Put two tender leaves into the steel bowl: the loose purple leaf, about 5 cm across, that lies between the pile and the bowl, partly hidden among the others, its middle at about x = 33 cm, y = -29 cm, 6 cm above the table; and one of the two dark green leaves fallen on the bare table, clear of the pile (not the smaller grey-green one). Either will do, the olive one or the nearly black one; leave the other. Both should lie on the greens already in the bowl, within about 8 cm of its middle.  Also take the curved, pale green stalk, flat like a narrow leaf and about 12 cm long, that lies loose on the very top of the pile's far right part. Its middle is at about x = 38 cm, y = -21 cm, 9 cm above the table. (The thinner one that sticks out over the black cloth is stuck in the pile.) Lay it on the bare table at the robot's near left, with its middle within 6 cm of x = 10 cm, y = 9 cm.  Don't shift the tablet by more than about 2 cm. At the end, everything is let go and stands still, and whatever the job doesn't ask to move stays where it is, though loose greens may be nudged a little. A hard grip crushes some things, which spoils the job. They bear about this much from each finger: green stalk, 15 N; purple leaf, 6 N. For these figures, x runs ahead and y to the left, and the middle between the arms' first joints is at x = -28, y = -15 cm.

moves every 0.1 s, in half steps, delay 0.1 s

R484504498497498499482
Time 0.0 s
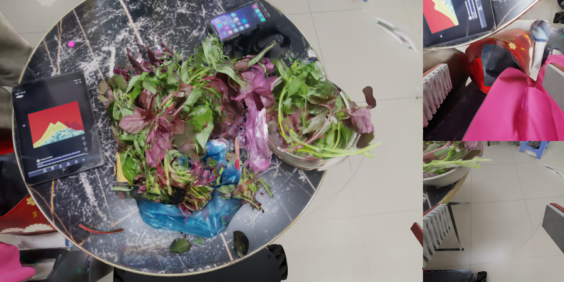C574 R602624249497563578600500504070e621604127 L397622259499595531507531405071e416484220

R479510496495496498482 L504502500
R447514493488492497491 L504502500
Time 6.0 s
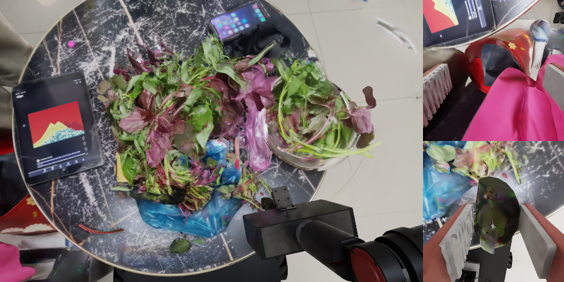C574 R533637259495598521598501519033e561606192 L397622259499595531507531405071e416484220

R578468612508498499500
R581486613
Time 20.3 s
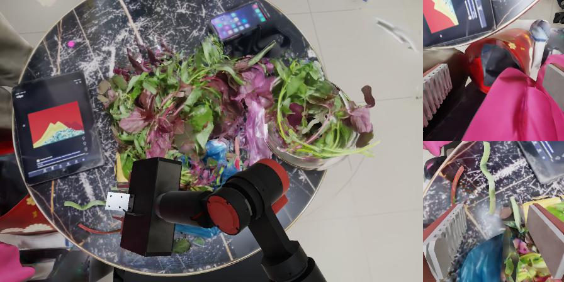C574 R459638260441580508510497599046e549593202 L397622259499595531507531405071e416484220

R509488500
hold
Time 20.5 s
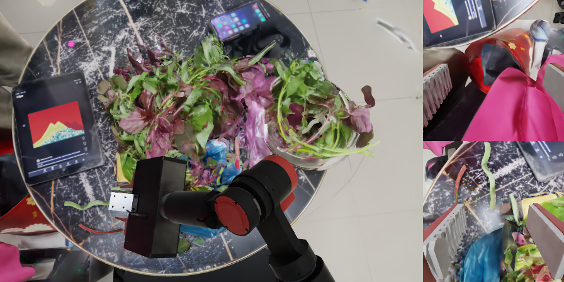C574 R461636260441580508509497600046e550594203 L397622259499595531507531405071e416484220

hold
hold
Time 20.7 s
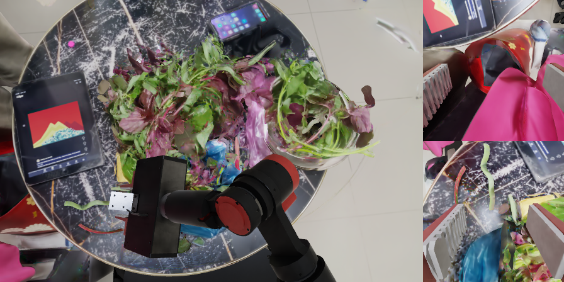C574 R461636260441580508510497599046e550594203 L397622259499595531507531405071e416484220

hold
hold
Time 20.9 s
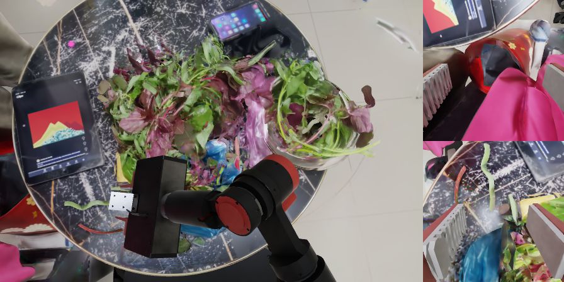C574 R461636260441580508509497600046e550594203 L397622259499595531507531405071e416484220

hold
hold
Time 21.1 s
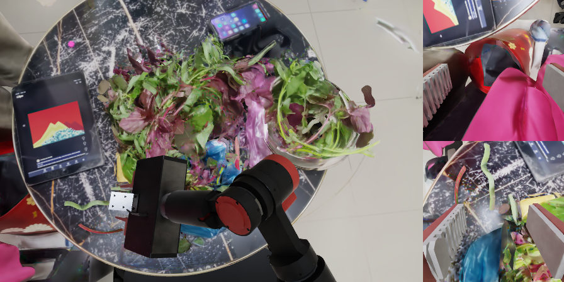C574 R461636260441580508509497600046e550594203 L397622259499595531507531405071e416484220

hold
hold
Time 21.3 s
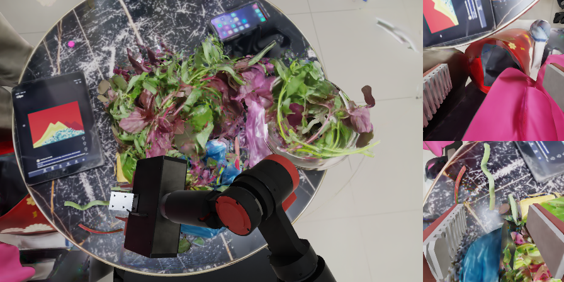C574 R461636260441580508509497600046e550594203 L397622259499595531507531405071e416484220

hold
hold
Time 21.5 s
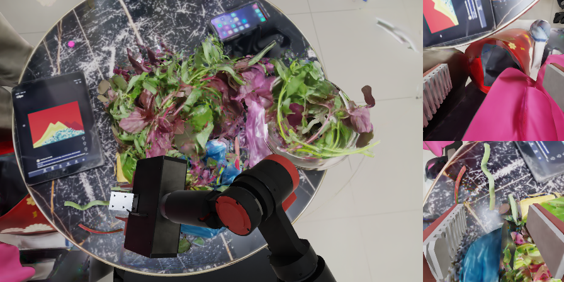C574 R461636260441580508509497600046e550594203 L397622259499595531507531405071e416484220

hold
hold
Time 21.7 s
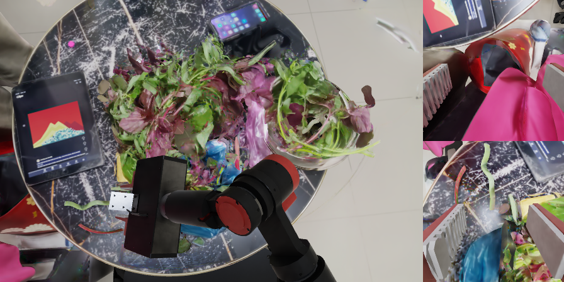C574 R461636260441580508509497600046e550594203 L397622259499595531507531405071e416484220

done
